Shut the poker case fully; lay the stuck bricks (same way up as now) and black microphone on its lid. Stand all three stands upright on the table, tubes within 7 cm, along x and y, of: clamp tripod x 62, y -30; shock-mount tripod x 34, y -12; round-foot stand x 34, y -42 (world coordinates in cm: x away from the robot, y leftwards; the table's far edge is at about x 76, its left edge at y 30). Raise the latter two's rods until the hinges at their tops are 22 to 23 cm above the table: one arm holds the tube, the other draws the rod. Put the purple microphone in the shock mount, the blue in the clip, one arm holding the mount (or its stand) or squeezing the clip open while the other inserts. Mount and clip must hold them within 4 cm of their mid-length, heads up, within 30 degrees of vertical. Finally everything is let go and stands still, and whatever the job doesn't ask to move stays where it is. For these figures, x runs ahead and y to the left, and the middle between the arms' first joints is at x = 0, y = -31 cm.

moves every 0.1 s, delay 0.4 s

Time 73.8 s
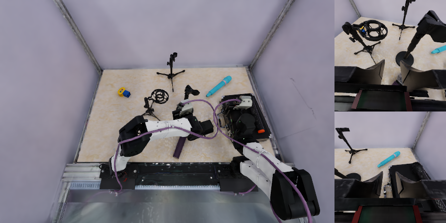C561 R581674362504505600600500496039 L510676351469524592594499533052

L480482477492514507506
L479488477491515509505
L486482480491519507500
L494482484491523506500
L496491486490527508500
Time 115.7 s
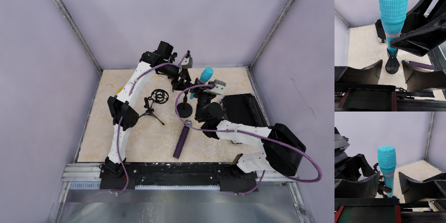C561 R540637370519479596595529487058 L526649371588544482480499402067

L469490506501488498500
L459473510505483495500
L464465514509485494500
R499502494 L462465514511484495500
R498503488 L463476511509485498500
R497505483 L455493505504483501500
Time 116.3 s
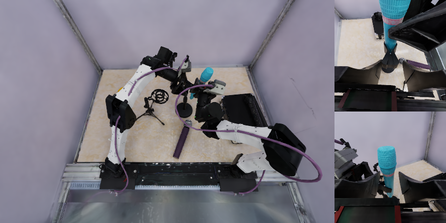C561 R540637370519479596595529487058 L519655370588545486489490401067

R497509476 L452494502504484501494
R498514472498502499500 L448490502506484499494
R500517470497502498500 L449487498507486498495
R503514477497503498500 L463486499507490498500
R499516480495501497500 L465487495507493496500
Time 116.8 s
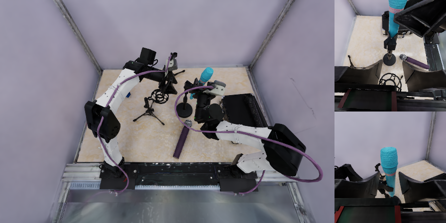C561 R538636367518478596594531490058 L506651370590545501505493400066

R493518482493499496500 L465489491506495494500
R485523480491496494500 L459493484504496492500
R488523484492496493500 L467488487505498492500
R485528489490495491492 L470489488507499494494
R481531492489493490492 L470496488506499496494
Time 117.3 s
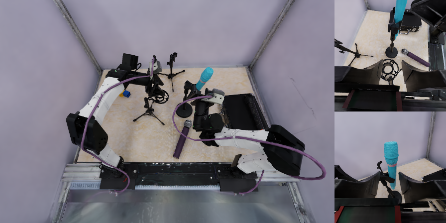C561 R535637359516478596594532491058 L491651367589543515518496402062

R475533491488491490494 L462505486504497499500
R478528492490492492500 L468504489503497499500
R473528491492491492500 L469508489502496503500
R467527489494490493500 L471514488501495505500
R459528487495489493500 L464522489499492508500
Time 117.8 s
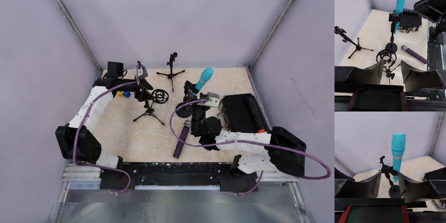C561 R528642354507485599596526497051 L477652363590539522525496403057

R466525490496491494500 L470517492499493507500
R467526490498492494494 L475514495499494508500
R467524488500492495494 L480512496500495507500
R461526486501491495495 L478514495499494508500
R457528486502490494500 L481511496500495506500
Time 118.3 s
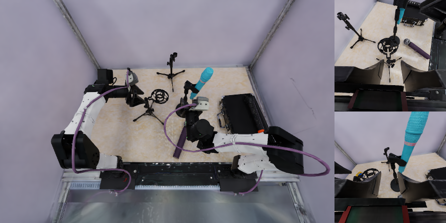C561 R518650350495492600598519506051 L465658360585543529534496406057

R458525488503491495500 L486505497500497505500
R460522490503491497500 L492501497501499503500
R460523494503490497500 L493500497
R460524497502490497500 L494499498
R460525500502490496500 L494499498
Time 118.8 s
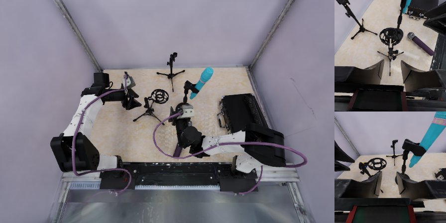C561 R505661346484493598598511517045 L461662360581548532539497408057

R460528504501489496495 L495499498
R461530507501489495495 L497498499
R464531510501489495500 L498499499
R467530513500490496500
R473527516500492497500
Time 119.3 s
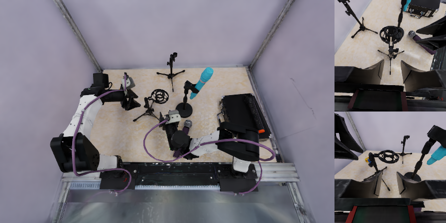C561 R490670346473492596596507528043 L459662359581549533539498408057

R478523515500493498500
R481520512499494499500
R485518509499495499500
R490514507499497499500
R492514507499498499500
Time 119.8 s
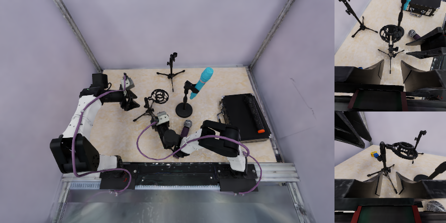C561 R478680350461494592592500539040 L459662359580550533539498408057

R494515507
R494516507498499498500
R495516507498499498500
R496515507
R495516507498499499500
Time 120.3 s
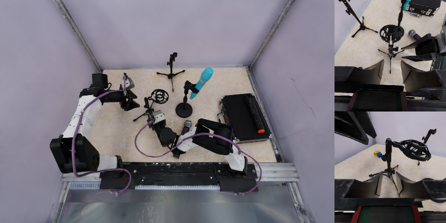C561 R473683352456493590590500544040 L459662359580550533539498408057

R497516506
R499515505
R501512504
R502510503
R502510503
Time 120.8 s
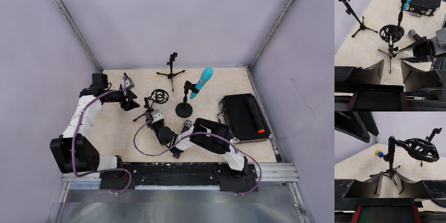C561 R471685353454494589589499546040 L459662359580550533539498408057

R503510504
R502509503
R502507503
R501503501
hold
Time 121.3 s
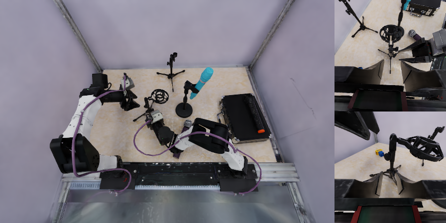C561 R470687353453494588588499547040 L459662359580550533539498408057

hold
hold
hold
hold
hold
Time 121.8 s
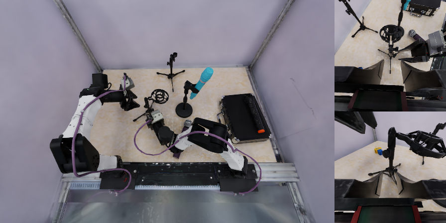C561 R471688354454496589589499546040 L459662359580550533539498408057

R498501509 L507502502
R496502517500502500500 L514505503
R492503525 L522509505500501500500
R491505526 L525514504
R491506517 L520516501
R490506512500497498500 L516518502497499501500
R490505509500497498500 L513518503497499501500
R490505509500497498500 L513518502497499501500
R492504508500497498500 L511518501496499501500
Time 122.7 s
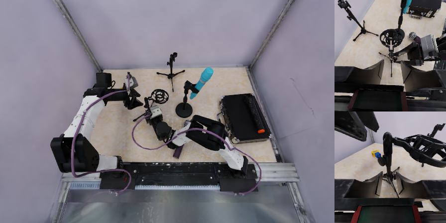C561 R469688363458495591591500542040 L465662361581548533538501407057

R495504505500497498500 L510519501495499501500
R496503501500497498500 L510520501495499501500
R497503499 L511521501495499501500
R497503498 L511523501494499501500
R497503498 L508521500494499501500
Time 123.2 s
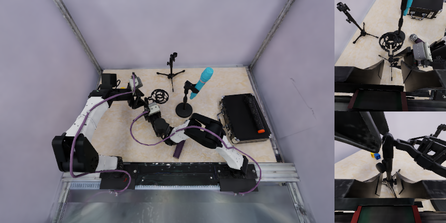C561 R467688366457495590590500543040 L468663363581548535538503408057

R497502499 L506519499495499501500
R498502499 L504518498495500501500
R498502499 L504518497495500501500
L504517496495500501500
L503517496495500501500
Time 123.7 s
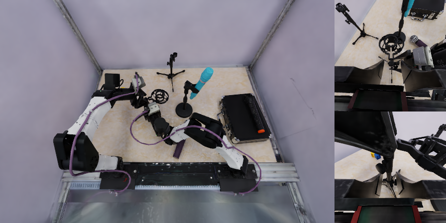C561 R466689366456495590590499544040 L471664364581548535538502408057

L503516496495500501500
L501511498497500501500
L500504499
hold
hold
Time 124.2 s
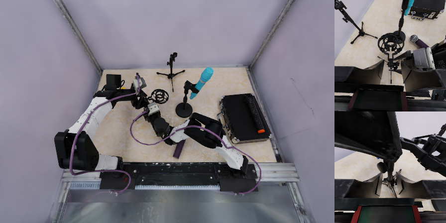C561 R466689366455496589589499545040 L471668363581549533538500408057

hold
R501499500500501500460 L500499500500500500484
R501500500500501500460 L500499500500500500484
R501500500500501500473 L500499500500500500488
R500500500500500500487
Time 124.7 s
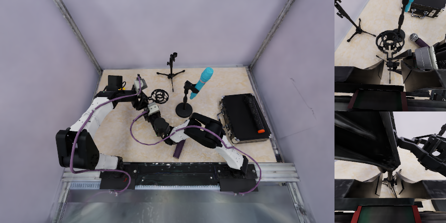C561 R466689366455496589589499545040 L471669363580550533539498408057

R501500500500500500487
R501500500500500500487
L500499500500500500474
L500499500500500500474
L500499500500500500478
L500498500500500500478
